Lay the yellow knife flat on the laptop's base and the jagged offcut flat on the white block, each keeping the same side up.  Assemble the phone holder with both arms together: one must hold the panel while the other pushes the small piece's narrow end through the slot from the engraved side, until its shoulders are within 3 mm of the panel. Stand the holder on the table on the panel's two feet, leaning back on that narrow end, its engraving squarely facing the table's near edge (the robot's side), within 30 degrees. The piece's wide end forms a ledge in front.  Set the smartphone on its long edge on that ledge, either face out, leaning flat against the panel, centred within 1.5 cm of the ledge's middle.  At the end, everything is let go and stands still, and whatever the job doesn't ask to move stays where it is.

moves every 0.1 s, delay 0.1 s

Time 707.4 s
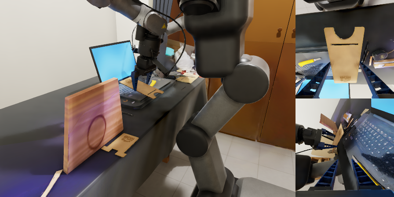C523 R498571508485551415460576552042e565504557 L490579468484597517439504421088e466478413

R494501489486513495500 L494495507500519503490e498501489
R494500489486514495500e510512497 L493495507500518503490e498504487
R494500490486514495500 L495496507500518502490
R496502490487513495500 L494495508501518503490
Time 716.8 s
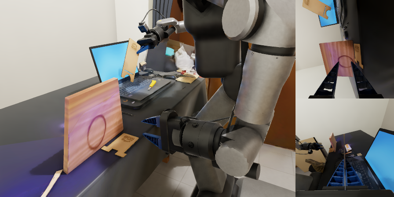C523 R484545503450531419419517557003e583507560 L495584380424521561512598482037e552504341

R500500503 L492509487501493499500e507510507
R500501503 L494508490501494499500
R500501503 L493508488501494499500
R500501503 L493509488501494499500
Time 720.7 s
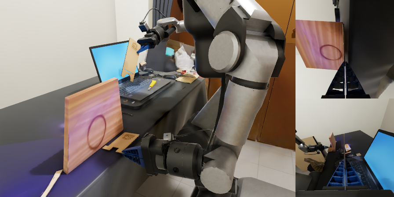C523 R484545504449532420419515557003e584507560 L482598374414521547520598492002e550518349

L517485513506504491499
L519486521509505488499
L520489525511506486499
L520489527512506485499
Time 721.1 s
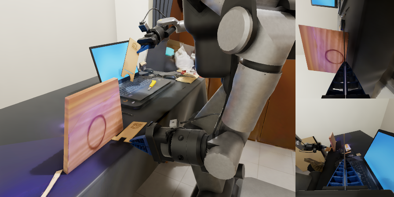C523 R484545504449532420419515557003e584507560 L488592382422527556534594502002e550507343

L519489527511506485499
L519489527511507485499
L519490527511507485499
L520490527511507485499e489485493
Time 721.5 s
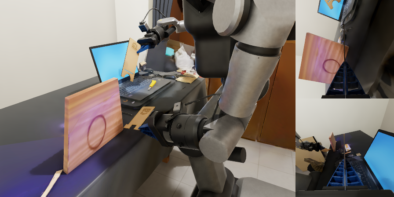C523 R484545504449532420419515557003e584507560 L494588393433532567553584513002e545499338

L520489527511507485499e489487495
L518489526511506485499
L518489527511506485499
L519489528511507485499
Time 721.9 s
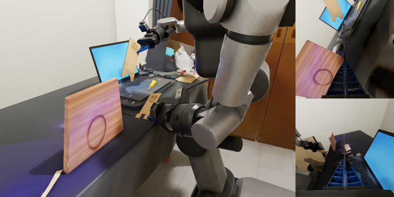C523 R484545504449532420419515557003e584507560 L502583405447533578571567520002e539495336

L518488528512507486499
L518488528512507486499
L518488528511507486499
L517488528511507486499
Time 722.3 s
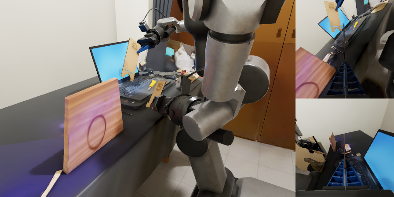C523 R484545504449532420419515557003e584507560 L508579416461528588585547522002e532494336

L517489528511507485499
L511491527508504485499
L505493527504502485499
L497495526500500485499
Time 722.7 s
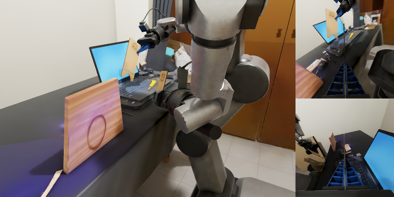C523 R484545504449532420419515557003e584507560 L513575427472525593594525521002e526495337

L490497526496498485499
L484497526493496484499
L481497526492495484499
L482497524492496484499
